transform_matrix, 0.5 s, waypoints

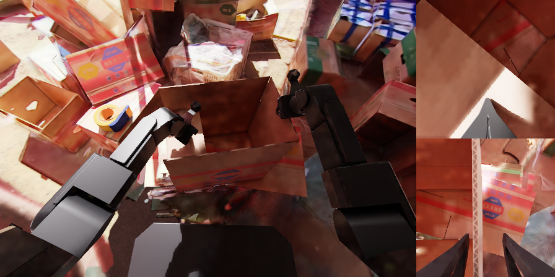R 637 -234 571, 45 8 -89, 18 -98 1, 42. L 581 98 480, 26 -29 -92, -64 -76 6, 0. Base. Camera 218 24 1073, 51 1 -86, 2 -100 1
right matrix: 0.873 0.182 0.453 0.637 0.166 -0.983 0.076 -0.234 0.459 0.009 -0.888 0.571; gripper: 0.042
left matrix: 0.719 -0.643 0.263 0.581 -0.575 -0.763 -0.294 0.098 0.390 0.060 -0.919 0.480; gripper: 0.000
base: 0.000 0.000 0.000

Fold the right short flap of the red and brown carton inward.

right matrix: 0.873 0.182 0.453 0.637 0.166 -0.983 0.076 -0.230 0.459 0.009 -0.888 0.575; gripper: 0.045
left matrix: 0.729 -0.635 0.255 0.581 -0.566 -0.769 -0.297 0.092 0.385 0.072 -0.920 0.476
